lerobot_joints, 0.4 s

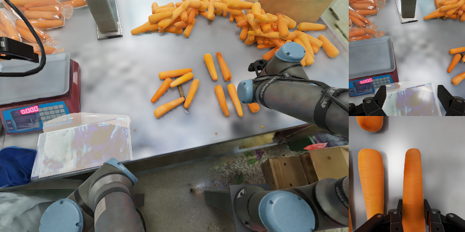R joints -84 -104 -126 -40 91 -4, 465 -382 25, 3 0 -100, 17 -99 0, 37. L joints -46 -54 -110 -85 73 41, 373 364 431, 47 1 -88, 0 -100 -1, 87. Camera 76 1 752, 39 -1 -92, -3 -100 0
{"right_j1.pos": -84.0, "right_j2.pos": -103.8, "right_j3.pos": -126.5, "right_j4.pos": -39.9, "right_j5.pos": 90.8, "right_j6.pos": -3.8, "right_grip.pos": 42, "left_j1.pos": -45.7, "left_j2.pos": -54.0, "left_j3.pos": -109.9, "left_j4.pos": -85.3, "left_j5.pos": 72.7, "left_j6.pos": 41.1, "left_grip.pos": 99}

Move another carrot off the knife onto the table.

{"right_j1.pos": -84.0, "right_j2.pos": -103.6, "right_j3.pos": -126.5, "right_j4.pos": -40.0, "right_j5.pos": 90.8, "right_j6.pos": -4.0, "right_grip.pos": 70, "left_j1.pos": -45.7, "left_j2.pos": -54.0, "left_j3.pos": -109.9, "left_j4.pos": -85.3, "left_j5.pos": 72.7, "left_j6.pos": 41.1, "left_grip.pos": 100}
